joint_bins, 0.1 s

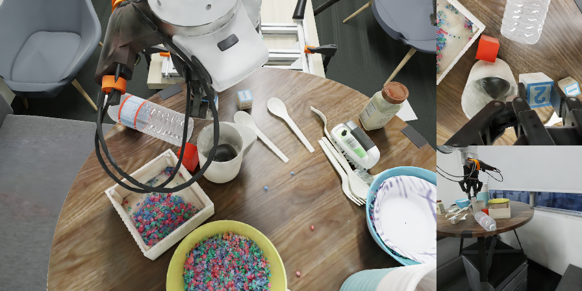R joints -1 -15 -8 -121 -1 100 -89, 447 -72 139, -11 4 -99, -99 13 11, 32. Camera 727 -50 535, -45 -1 -89, -2 100 0

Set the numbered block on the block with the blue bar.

130 124 129 121 128 129 122 0
